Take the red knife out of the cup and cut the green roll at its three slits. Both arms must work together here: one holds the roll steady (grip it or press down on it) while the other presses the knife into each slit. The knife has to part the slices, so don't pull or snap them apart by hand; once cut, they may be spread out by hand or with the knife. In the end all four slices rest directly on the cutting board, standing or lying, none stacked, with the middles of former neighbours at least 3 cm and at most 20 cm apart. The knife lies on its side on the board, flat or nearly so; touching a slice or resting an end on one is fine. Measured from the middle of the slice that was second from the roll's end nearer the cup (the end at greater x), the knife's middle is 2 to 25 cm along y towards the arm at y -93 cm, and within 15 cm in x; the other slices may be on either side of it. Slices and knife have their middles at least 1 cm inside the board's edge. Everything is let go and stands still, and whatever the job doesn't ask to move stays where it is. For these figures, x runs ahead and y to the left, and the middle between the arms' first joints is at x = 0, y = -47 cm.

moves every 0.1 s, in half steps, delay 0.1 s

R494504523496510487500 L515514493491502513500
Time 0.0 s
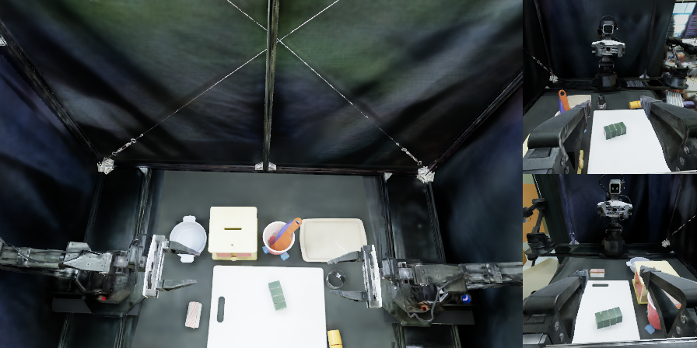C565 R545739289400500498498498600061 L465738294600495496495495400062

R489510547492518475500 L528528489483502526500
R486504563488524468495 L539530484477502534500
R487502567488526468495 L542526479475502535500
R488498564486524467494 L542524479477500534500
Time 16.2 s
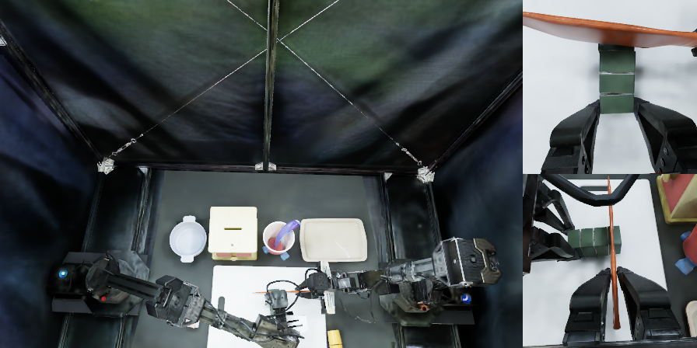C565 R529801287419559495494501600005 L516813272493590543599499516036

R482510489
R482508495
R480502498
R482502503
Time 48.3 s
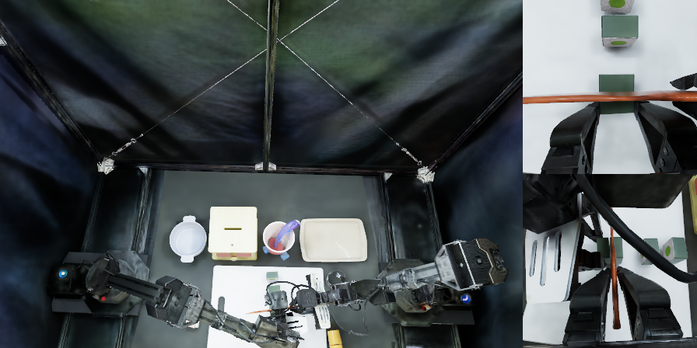C565 R525798276428568489486501599005 L516813271493590543599500516036

R494512494
R494514494
R494512494
R496510493 L500500506
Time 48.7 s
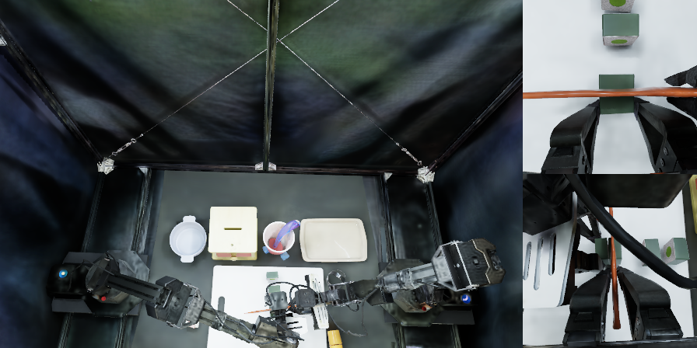C565 R524799276428568489486501599005 L516813271493590543599500516036

R499510496 L500500506
R499508496 L502500506
R501510496 L502500506
R501508496 L502500506
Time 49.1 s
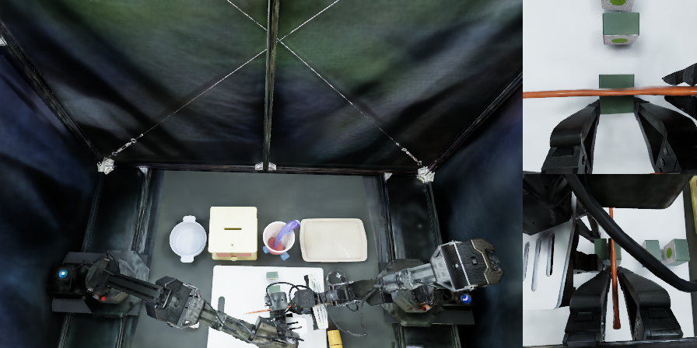C565 R524799276427568489486501599005 L516813270493590543599500515036

R501508496 L502500506
R501508496 L502500506
R503508495 L502500506
R501506496 L502500506
R501506496 L502500506
R501506496 L502500506
R501506496 L499500504
R503508495 L501500504
R503508495 L502500506
R501506496 L501500504
R506500498 L501498504500500500514
R509494501500500500495 L501496504500498500507
R508492500 L501496504
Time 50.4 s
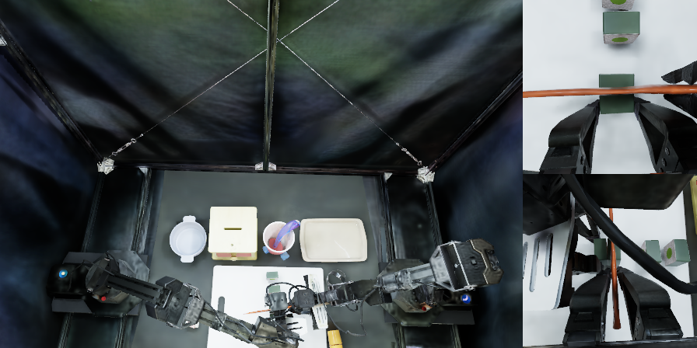C565 R524799276428568489486500599005 L516813270493590543599500515043

R511490503 L502496506502498499504
R514486504 L501496502500500500505
R516488505502502499495 L501496502
R516498505 L500496500506498500500
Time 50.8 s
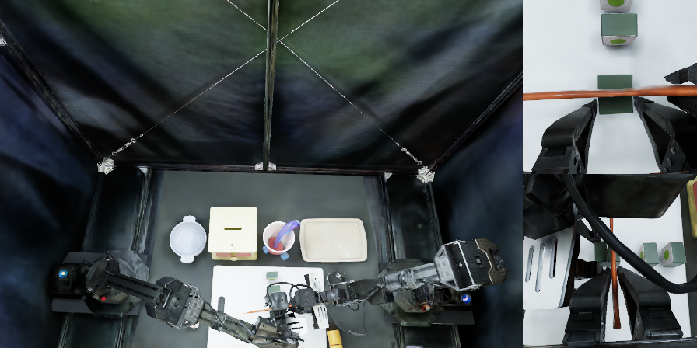C565 R524796277427567490486500599005 L516813271494590543599499515046

R517504501 L499498496511498503500
R516506497 L497498490518500503500
R515506495 L496498489521500502500
R517506493 L495498483521500502500
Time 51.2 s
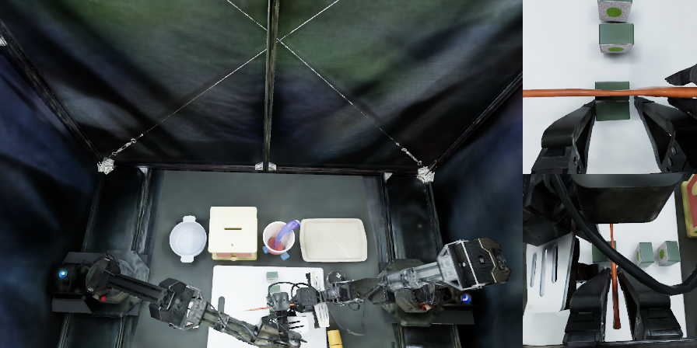C565 R524795277426567491488500599005 L517813273492585551599500516046

R515506495 L494498481520502502500
R514508498 L495500478513502500495
R514510498 L493500477506502500495
R512508498 L494500473502502499478
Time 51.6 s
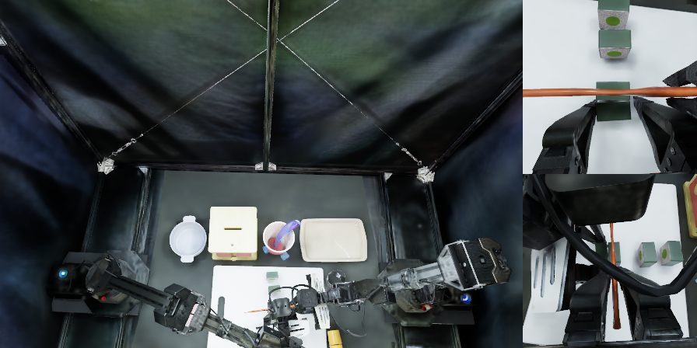C565 R525796276427567490487500599005 L517813274491581559599499517042

R511508496 L493500471500504500480
R510508497 L494500473500504500486
R511510496 L492500473500504500486
R511510501 L492500475498502501486
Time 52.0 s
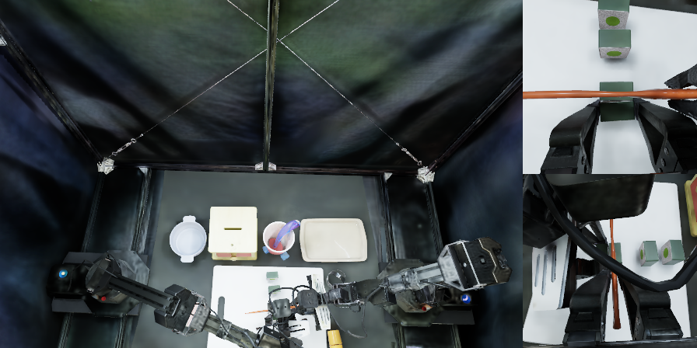C565 R525796275427567490487500599005 L517813273491580559599498517036

R509508503 L494504481
R508508506 L496502487
R507508508 L498502488
R507508508 L498502488
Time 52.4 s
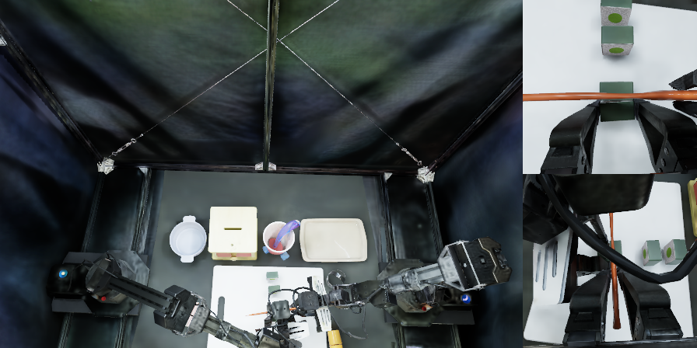C565 R526796275427567490486500599005 L517813273491580559599499517036

R507508508 L498502488
R504506505 L497502490
R502502506 L498502492
R500502506 L498502494
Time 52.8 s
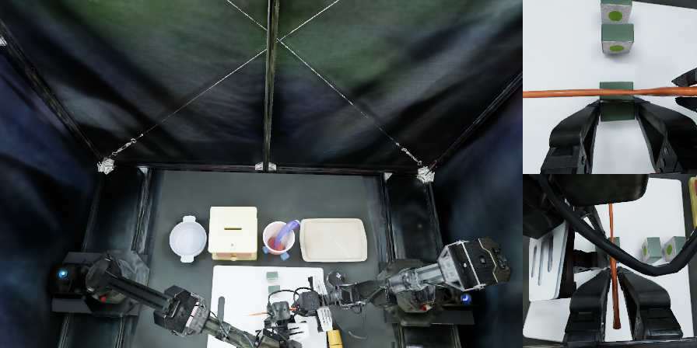C565 R526797275427568490486500599005 L517813272491581559599499517036

R499500504 L499502496
hold
hold
hold
L499502498500502500514
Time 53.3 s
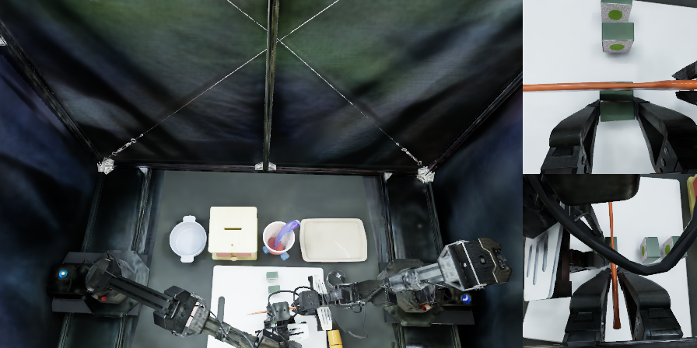C565 R526797275427568490486499599005 L517813272491581559599499517036

L499500498500502500508
L498498501501500502513
L497494505502500501507
L501496502502500499505
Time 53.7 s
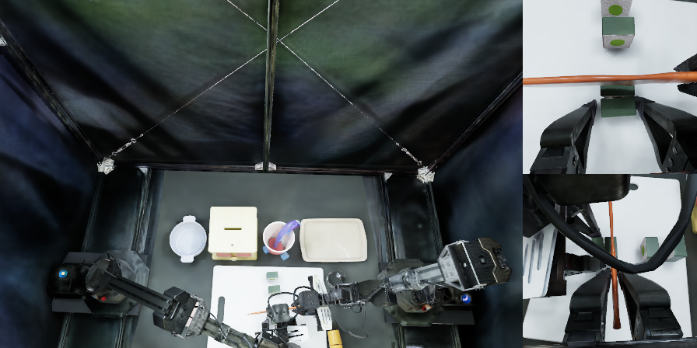C565 R526797275427568490486500599005 L516813270491581558599499516051

L505494496
R501500498 L504496493
R501500496499498498495 L507498489
R503500495 L505498494
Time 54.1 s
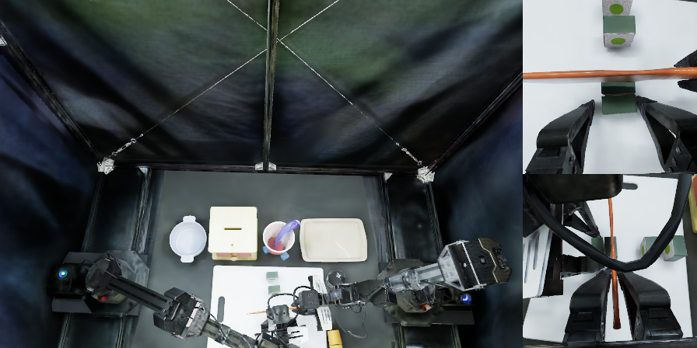C565 R527797275428568490487500599005 L516813269492581559599499516052

R502498493 L504498499
R500496494498496501495 L505496503
R500496494 L505496503
R500496494 L503496503500500500493
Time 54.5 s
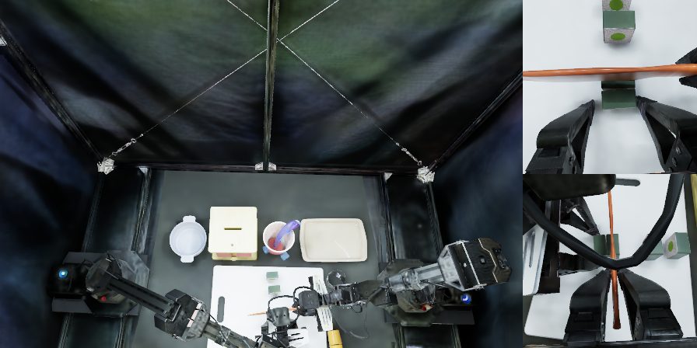C565 R527797274429569488486502599005 L517813268492581559599499516052

R501496496 L505496503500500500493
R501496496 L503498503500500500473
R501496496 L504498505500500500476
R501496496 L501498504500498500487
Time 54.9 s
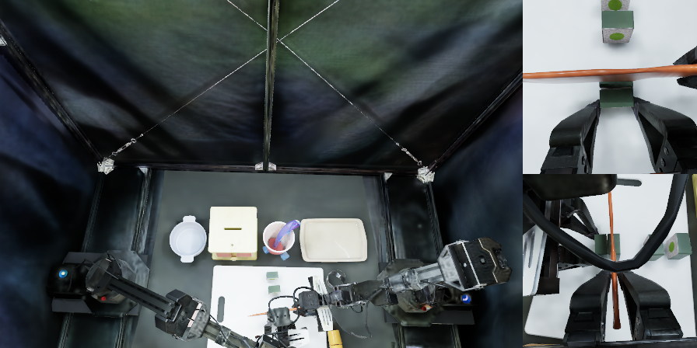C565 R527797275429569489486502599005 L517813268492581559599499516036

R501496496 L501500504500498500487
R501496496 L501500502500500500487
R501496496
R499496496
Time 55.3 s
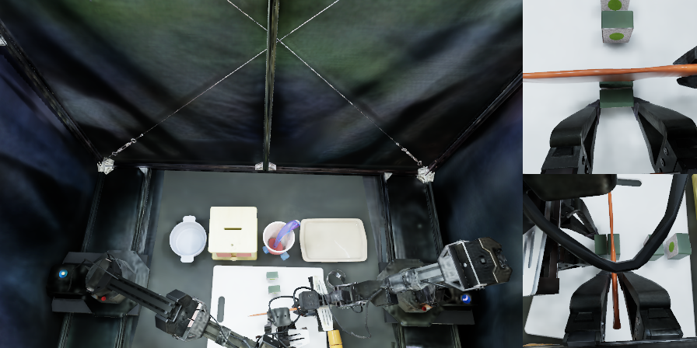C565 R527797274428569488485501599005 L517813268492581559599499516036

hold
L499502502
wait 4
R501502498
R500502494
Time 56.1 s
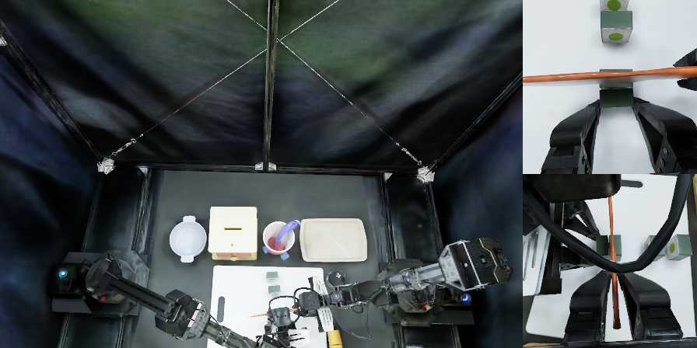C565 R527797274428569488485501599005 L517813268492581559599499515036

R500504494
R501508496
R499510498
R499514498
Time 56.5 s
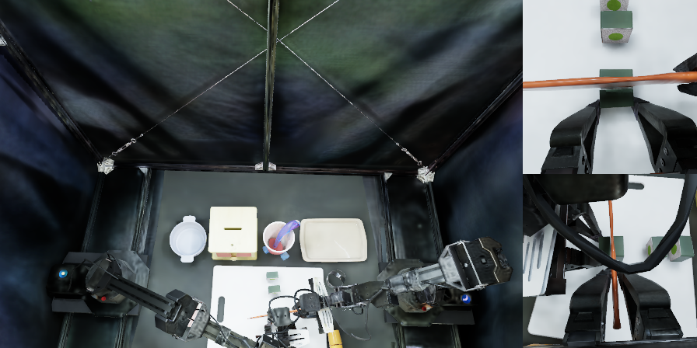C565 R527797273427568488485501599005 L517813268492581559599499515036

R498516499
R498516499
R496516499
R495516497
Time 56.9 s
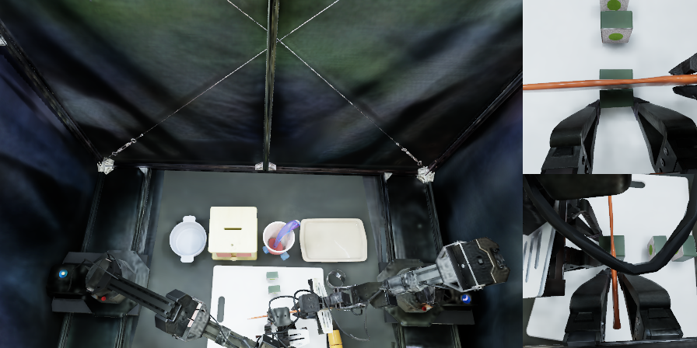C565 R527798273428568488485501599005 L517813268492581559599499515036

R493512498
R492510500
R492508500
R493506498
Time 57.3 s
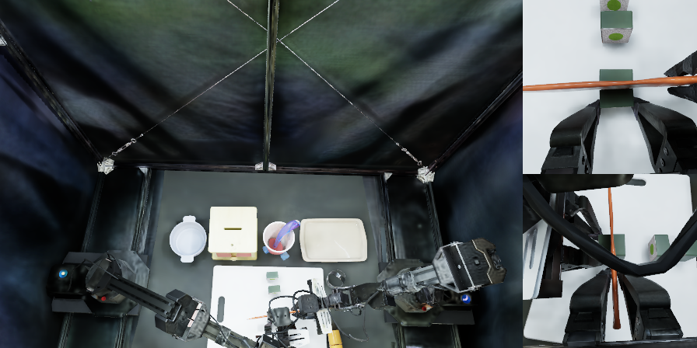C565 R526799273428568488485501599005 L517813268492581559599499515036

R495504497
R496506499
R496506499
R496506499
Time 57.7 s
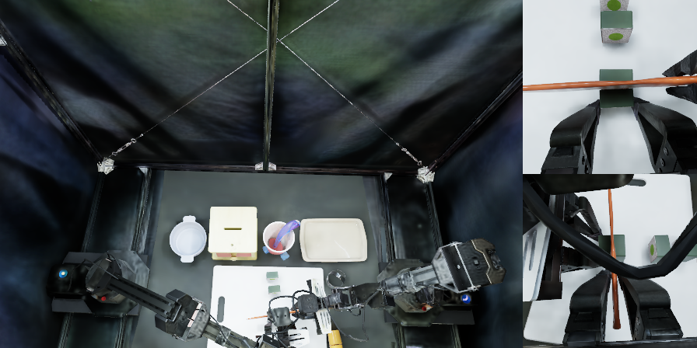C565 R526799273428568488485501599005 L517813268492581559599499515036

R498504501
R500504500
R502504499
R502504499
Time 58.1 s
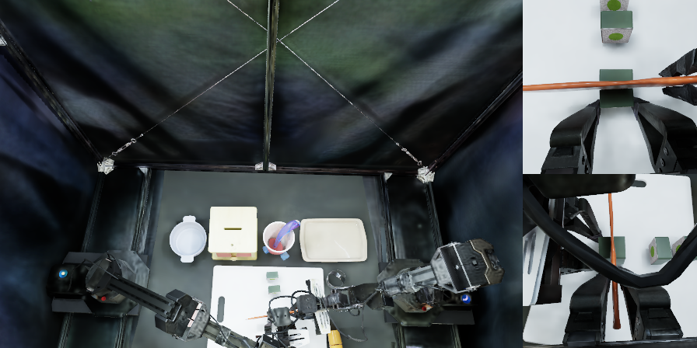C565 R525800273428568488485501599005 L517813268492581559599499515036

hold
hold
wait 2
R499504498
R500506500
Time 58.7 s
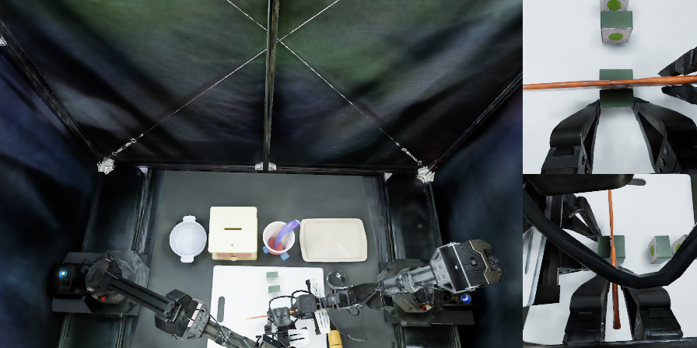C565 R525800273428569488485501599005 L517813268492581559599499515036

R502510499
R504514501
R507514502
R511518503
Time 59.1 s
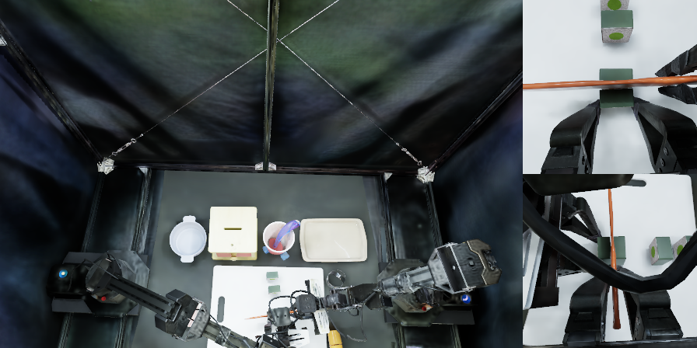C565 R525801273427568488485501599005 L517813268492581558599499515036

R512518505
R512518507
R512518507
R511516509
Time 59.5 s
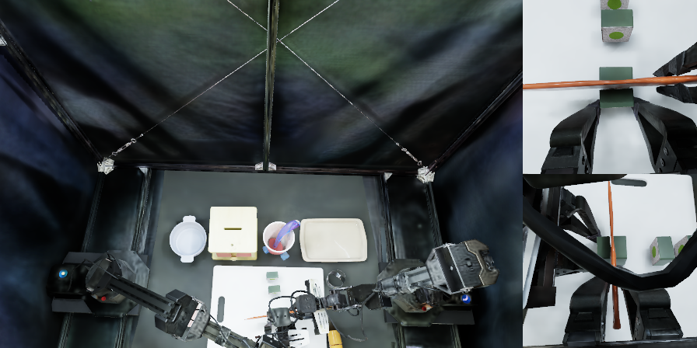C565 R525801273427567488485501599005 L517813268492581558599499515036

R511514507
R506506506
R506504506
R504502505
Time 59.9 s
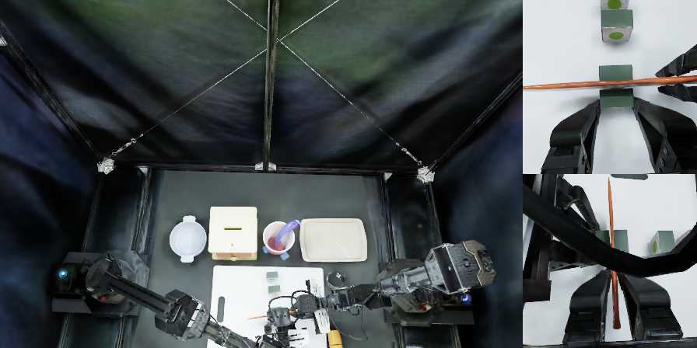C565 R526803273428568488485501599005 L517813268492581559599499515036

R504502505
R502502506
R501500504
hold
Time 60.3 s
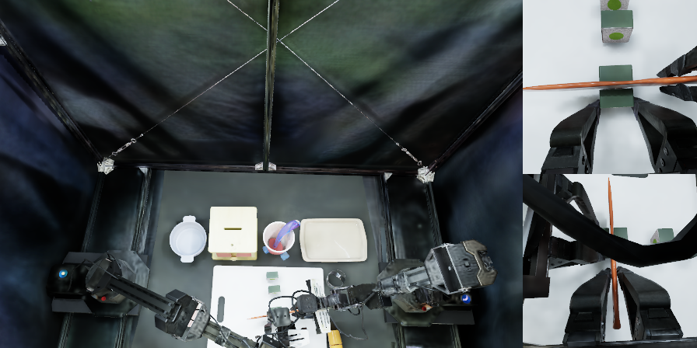C565 R526804273428569488484501599005 L517813268492581559599499515036

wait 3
R501506502
R502514506
R503516510
R502514514
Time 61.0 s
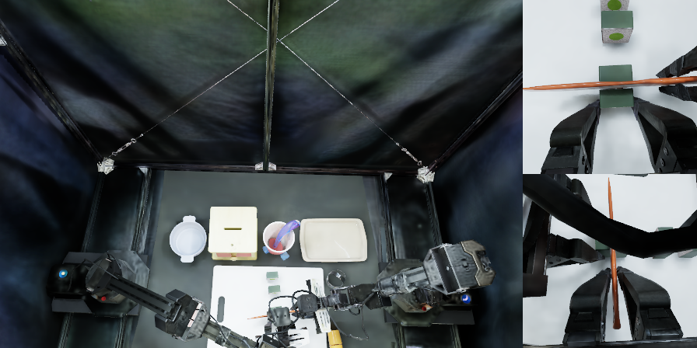C565 R527805274428568488484501599005 L517813268492581559599499515036

R500510513
R500506513
R498504515
R497502518
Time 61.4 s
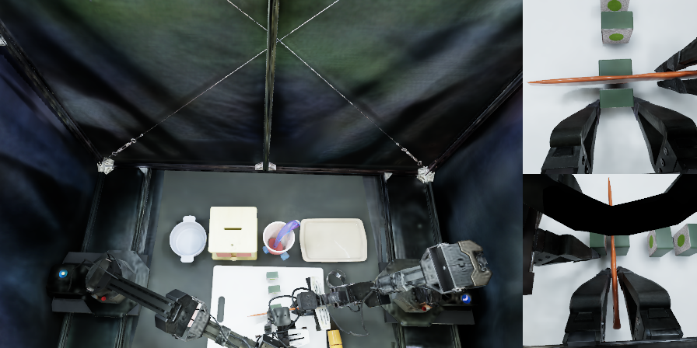C565 R527806276428568488484501599005 L517813268492581559599499515036

R498504515
R498502507
hold
hold
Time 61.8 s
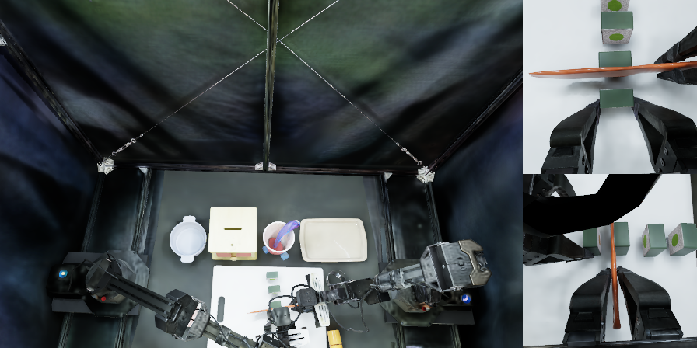C565 R526806278428568488484501599005 L517813268492581559599499515036

hold
hold
hold
hold
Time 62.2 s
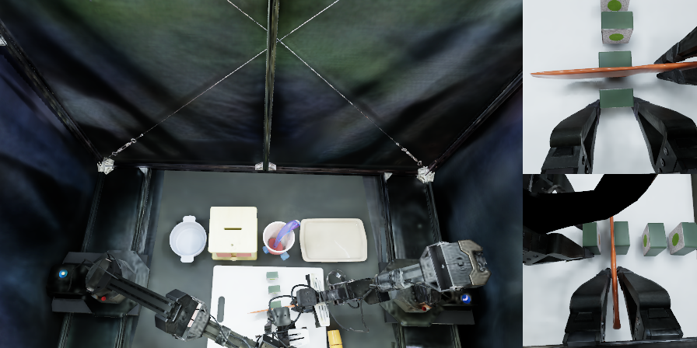C565 R527806278428569488484501599005 L517813268492581559599499515036

hold
hold
R501498498498500507495 L499500498500500500517
R503496497496502514495 L500500500500500500517
R507496496497502518495 L501498496500500500522
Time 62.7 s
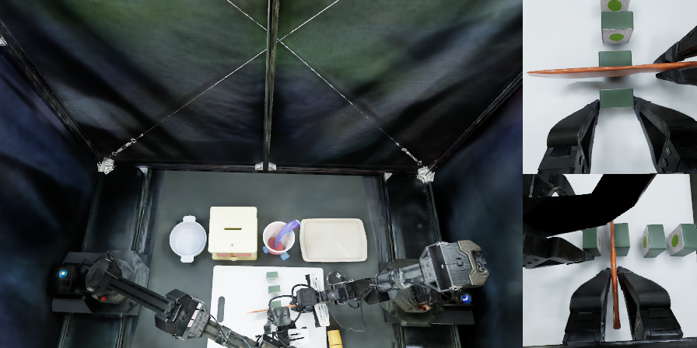C565 R526806278425565488485502599005 L517813269491581559599499516050

R509498495497502518495 L502492493500500500512
R509494495499500511495 L502466479500502500506
R508488493 L504442465
R508486493 L502438460
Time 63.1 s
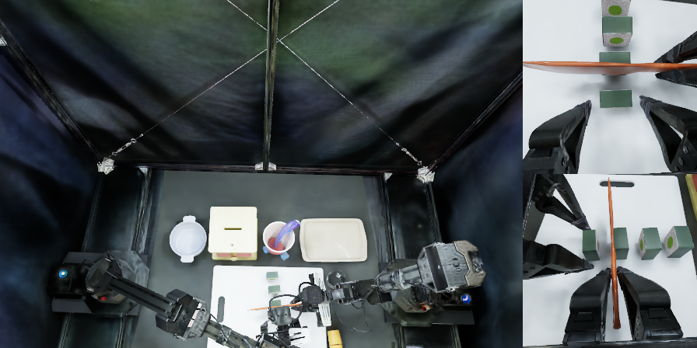C565 R526805278421560488488503599005 L517808268490581558599500517061

R506482492 L489434466502506499500
R505478494 L479426471501510498500
R502476493 L476414476501514496500
R502482493 L483424480498510494500
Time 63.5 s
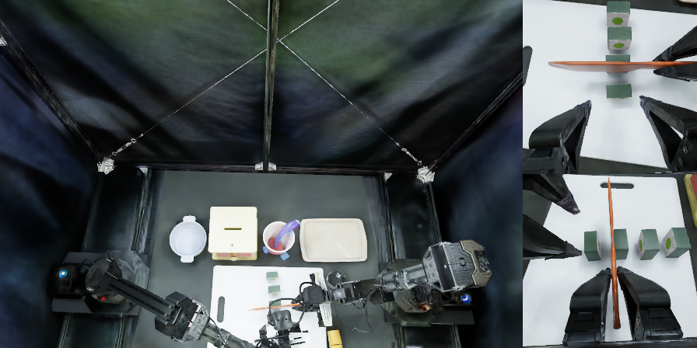C565 R527802278421560488487503599005 L515798265491580559599500514061

R502480493 L476430482499512496500
R500478494 L465428488499516498500
R500474494 L459416488499518498500
R498480492 L470434484499514496500
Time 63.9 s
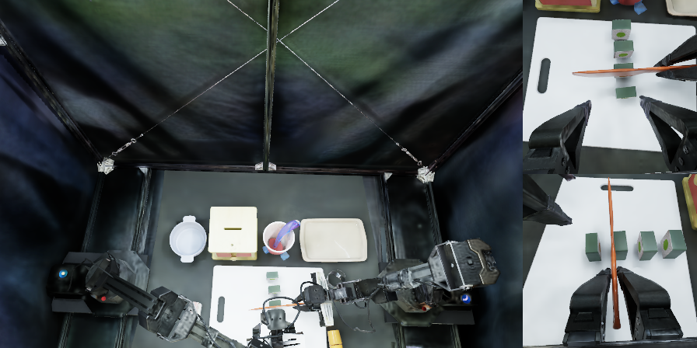C565 R528800278421560488487502599005 L510787265495580559600500508061

R498476488502494501495 L457450488501516498500
R503474482507492502495 L439458493499522498500
R502468480507490502495 L427452495499526496500
R501476483505492503495 L447464491499520496500
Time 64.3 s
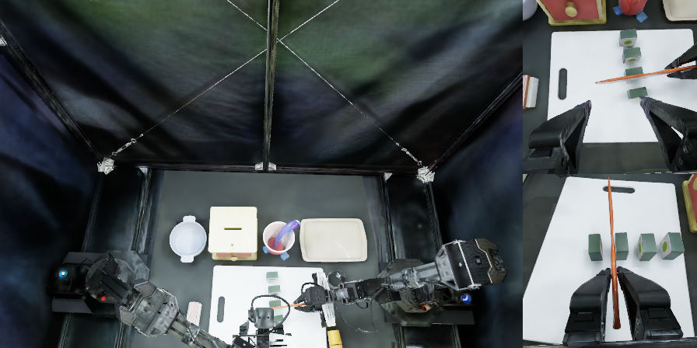C565 R529798277422561488484500599005 L500780266501580559600500498061

R506482477511488501495 L446470494499520496500
R510486470515482502495 L436474497501522498500
R514486462517478501495 L426468498501524498500
R510486472513484502495 L446476494501520498500
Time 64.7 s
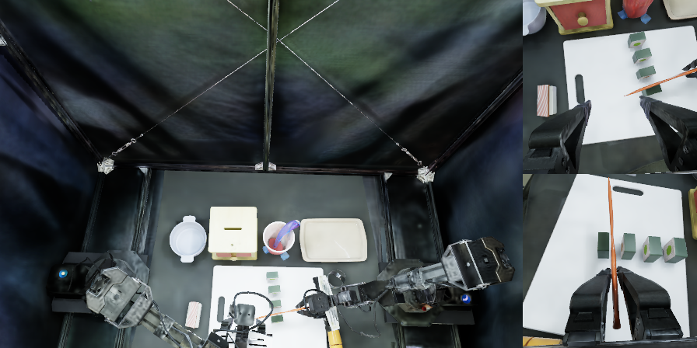C565 R531796273423563486476492597005 L490776267508581559599499488061

R511494476513486500495 L444478494499520498500
R517502472513484500495 L435478499500522500500
R517504468515482500495 L431474500500524500500
R515504474510486499495 L446480496502522499500
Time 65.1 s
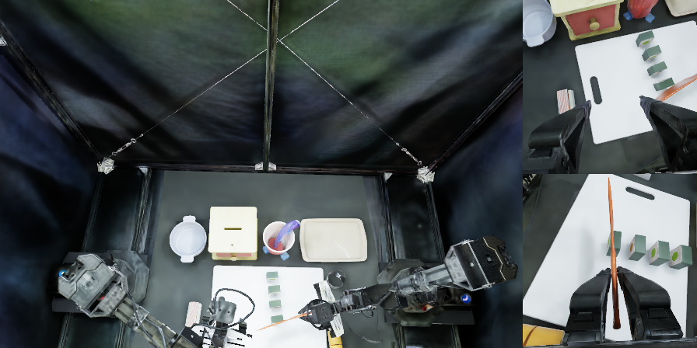C565 R532797269425564485467483593005 L479771268514581557597499478061

R513520479506492498495 L471492494502514499500
R510532486504494499495 L489500493502508499500
R509538487504494501495 L496502493
R510528491504496499495 L500502492
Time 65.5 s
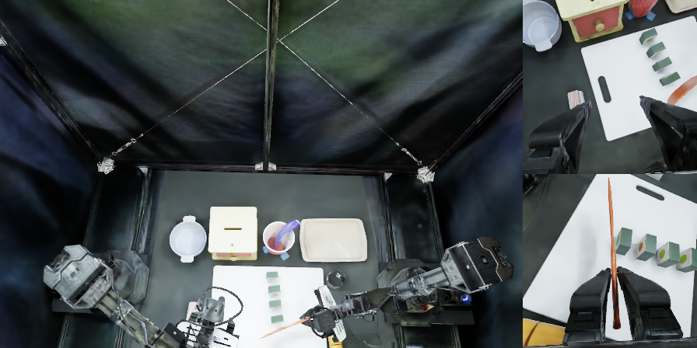C565 R533800267425564484464481591005 L475770268517581556596498473061

R508522491 L500500492
R508524493 L500500492
R507524496 L500500492
R507524496 L500500494
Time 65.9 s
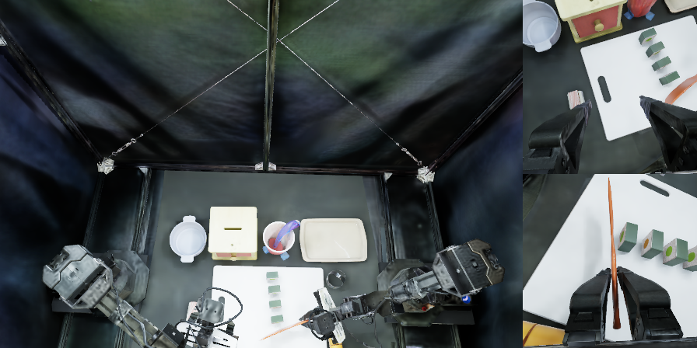C565 R533804266425564485464480591005 L475770267518581556596498472061

R506522494
R506518494
R508516493
R509516495
